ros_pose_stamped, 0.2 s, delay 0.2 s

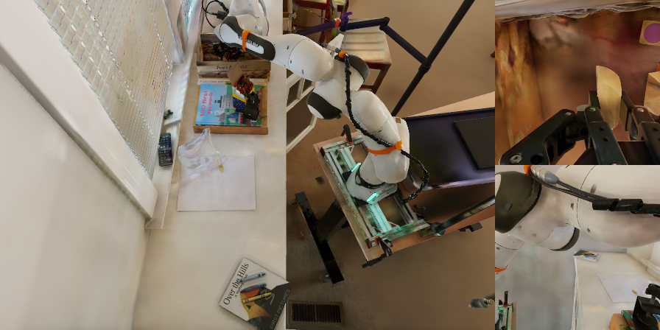R 451 -641 44, 28 -11 -95, -89 34 -30, 23. Camera 657 392 1080, -13 -44 -89, -96 29 0
pose: {position: {x: 0.4515, y: -0.6415, z: 0.0442}, orientation: {x: -0.562, y: 0.813, z: -0.128, w: 0.084}}
gripper: {position: 0.0231}

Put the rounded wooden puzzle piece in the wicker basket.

pose: {position: {x: 0.4518, y: -0.6411, z: 0.0462}, orientation: {x: -0.561, y: 0.813, z: -0.129, w: 0.086}}
gripper: {position: 0.0006}
